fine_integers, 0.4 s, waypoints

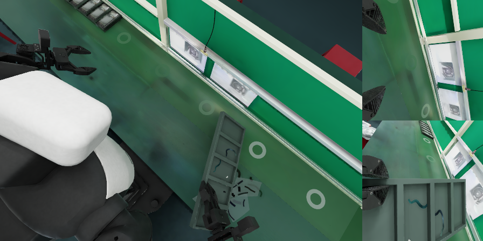R 209 -328 227, 47 68 -56, 29 -72 -63, 12. L 275 433 259, 76 -33 -56, -40 -92 0, 92. Camera 187 -214 968, 20 19 -96, 68 -74 0
20877,-32774,22688,-22653,-1130,-7354,1223,27496,43319,25936,25616,-5334,13654,9240

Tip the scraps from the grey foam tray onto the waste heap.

19882,-32874,23288,-22764,-488,-6904,0,27496,43319,25936,25616,-5334,13654,9240
